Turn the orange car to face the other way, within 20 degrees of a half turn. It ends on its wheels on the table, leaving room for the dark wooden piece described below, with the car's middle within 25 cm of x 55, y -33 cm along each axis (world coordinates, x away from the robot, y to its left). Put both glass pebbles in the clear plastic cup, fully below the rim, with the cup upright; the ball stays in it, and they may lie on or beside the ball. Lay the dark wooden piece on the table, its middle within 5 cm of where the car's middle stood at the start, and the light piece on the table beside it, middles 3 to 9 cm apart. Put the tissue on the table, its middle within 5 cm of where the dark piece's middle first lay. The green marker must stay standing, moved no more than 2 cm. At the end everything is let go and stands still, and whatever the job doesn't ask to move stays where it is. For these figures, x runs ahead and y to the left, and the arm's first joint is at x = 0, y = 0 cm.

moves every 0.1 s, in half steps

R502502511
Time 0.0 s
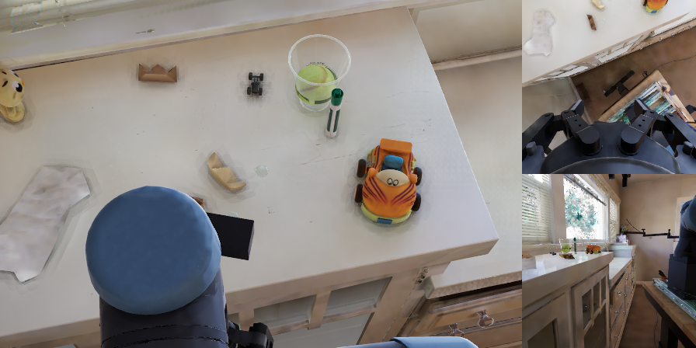C563 R487676283499600503598501482085

R511504540
R522512585
R540522630499498498500
R559538666
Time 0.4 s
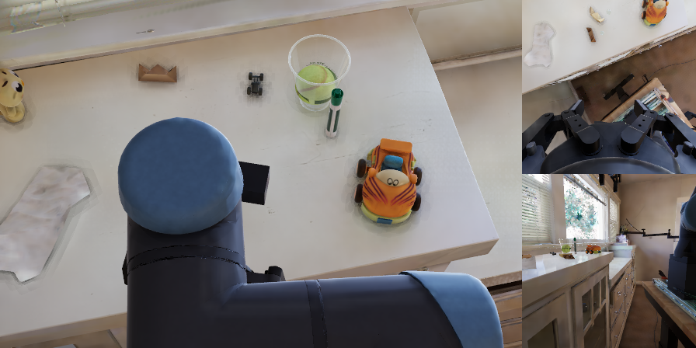C563 R491678300500600503598501483085

R582554689497498499500
R607574702497498499500
R629596703
R647616694497496499500
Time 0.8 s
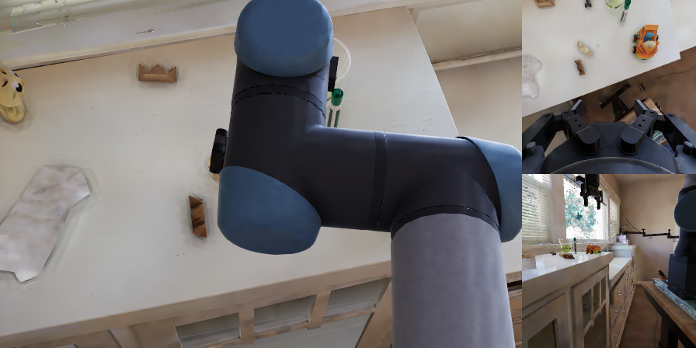C563 R511692336500600502599500484085

R658630678
R661636652496496500500
R652634623
R635622591
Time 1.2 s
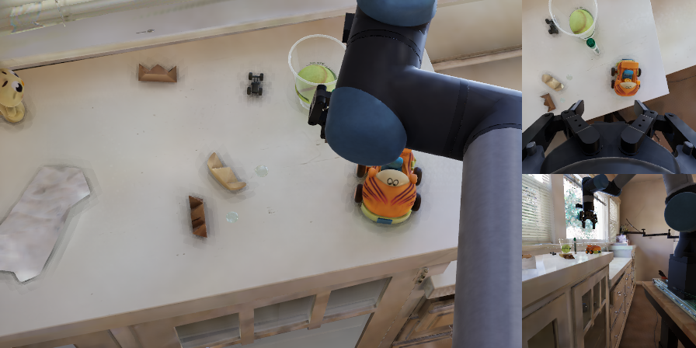C563 R536713361500600501599500486085

R606598562
R568564534
R529530513
R508510502
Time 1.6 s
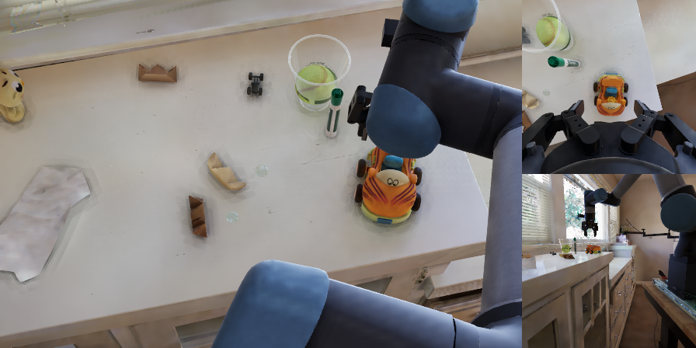C563 R550726369500600501599500486085

R502504499
R502504499
R501504497
R501506497
R499504498
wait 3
R502514496
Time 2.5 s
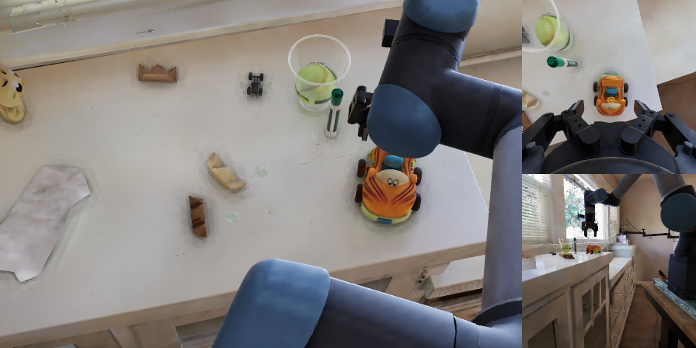C563 R550726369500600501599500486085

R505524492
R505526492
R503526493500502500500
R504528495
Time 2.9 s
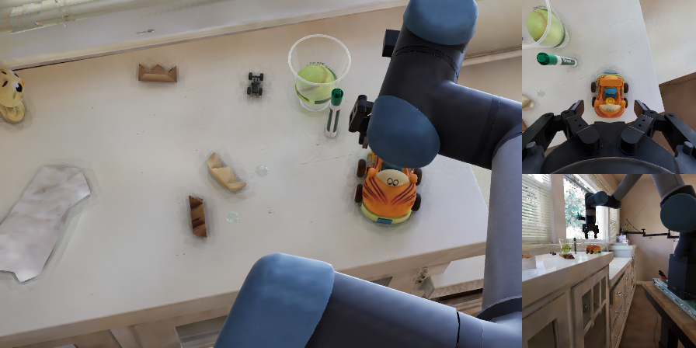C563 R551731368500600501599500485085

R504526495
R502526496
R501530497
R501528497
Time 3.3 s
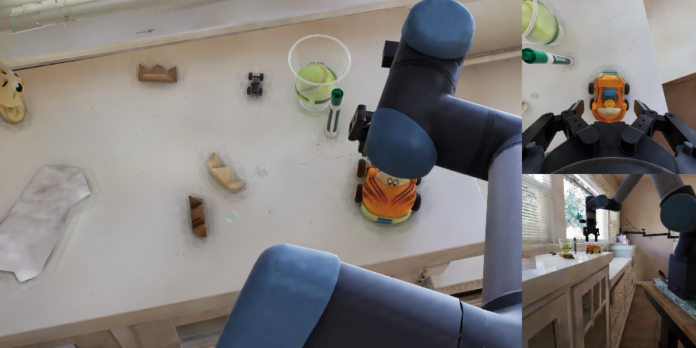C563 R551736368500600501599500485085

R502526499
R502528499
R500534500
R499532498
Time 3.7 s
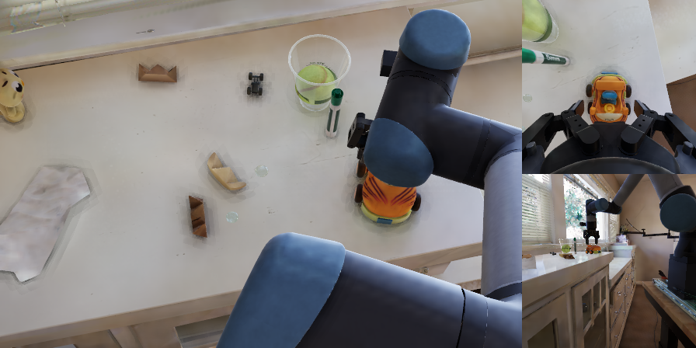C563 R552740368500600501599500485085

R499528498
R499526498
R500520500
R500516500
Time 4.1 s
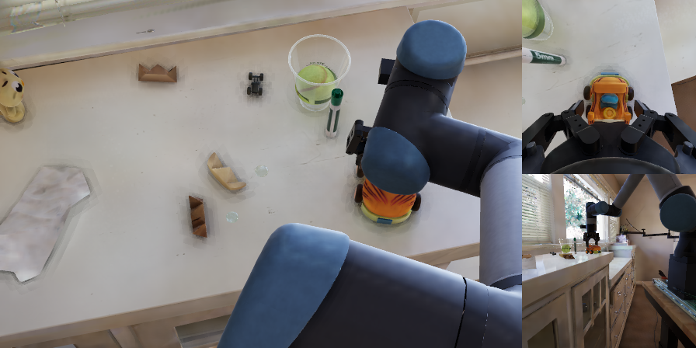C563 R552745368500600501599500485085

R499514498
R499510498
R499506498
hold
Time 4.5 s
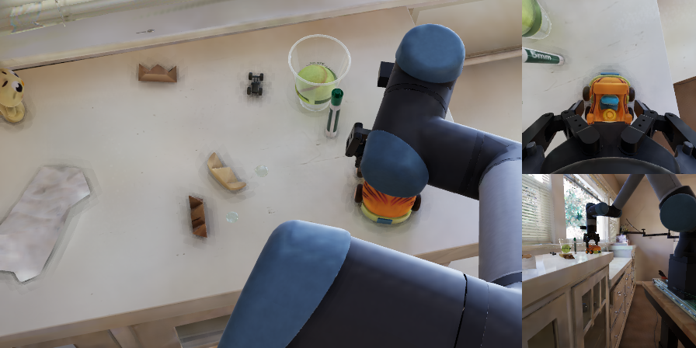C563 R551746368500600500599500485085

hold
R500500500498502501460
R500500500498502501460
R500500500500500500460
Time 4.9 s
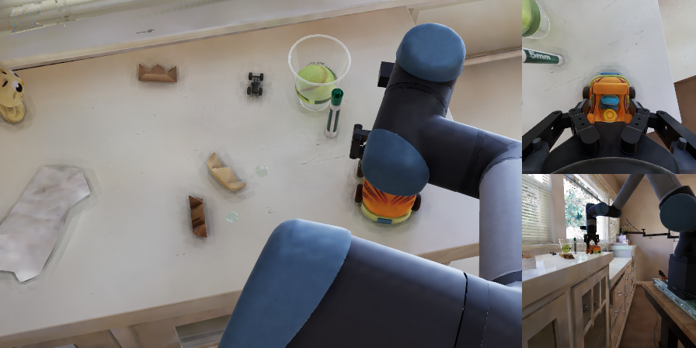C563 R551747367500600500599500484067

R500500500502500499460
R500500500500500500460
R500500500498500501460
R499488498498500501460
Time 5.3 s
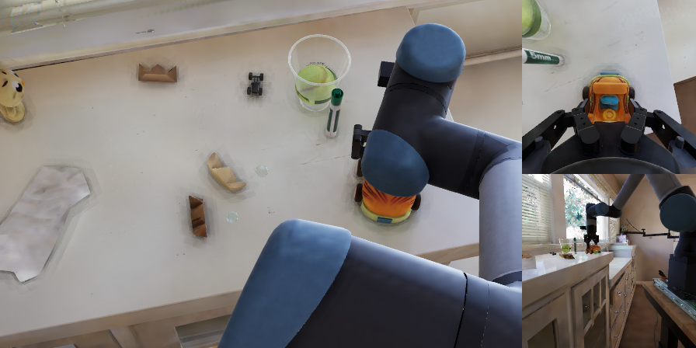C563 R551746368500600500599500485064

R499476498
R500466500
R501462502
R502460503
